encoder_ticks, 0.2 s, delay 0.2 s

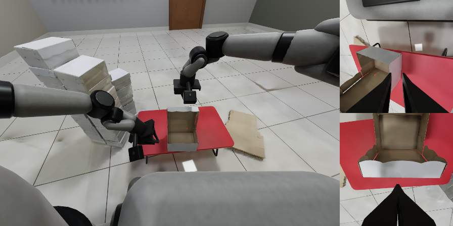R joints -81 30 -71 -87 -13 -42 -77, 470 -9 204, 0 1 -100, -1 100 1, 0. L joints -83 67 -101 -114 -49 -36 -11, 321 116 117, 2 -51 -86, 0 86 -51, 18. Torso joints 27. Base. Camera 63 60 542, 70 -1 -71, -1 -100 0
1128,2387,1240,1055,1895,1574,1169,0,1107,2812,894,752,1494,1637,1922,18,27,0,0,2048

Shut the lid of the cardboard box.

1130,2385,1241,1057,1890,1574,1169,0,1112,2815,894,752,1489,1640,1929,57,27,0,0,2048
